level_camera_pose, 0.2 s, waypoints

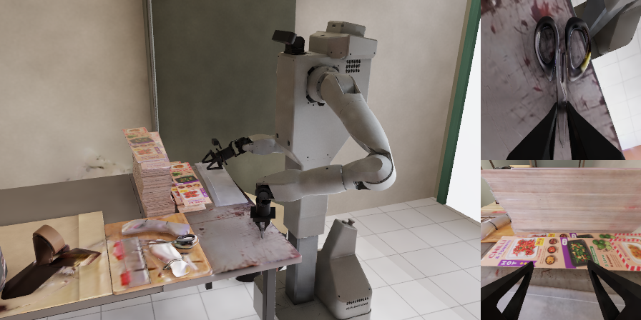R -171 754 2001, -87 38 -32, -34 0 94, 89. L 93 877 1571, 1 97 26, 100 0 -6, 16. Camera 899, 0 34 94, 100 0 0
R457689750413538468466500594089 L523719643501597526600500494016

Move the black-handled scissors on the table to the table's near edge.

L523721643501597526600500494009
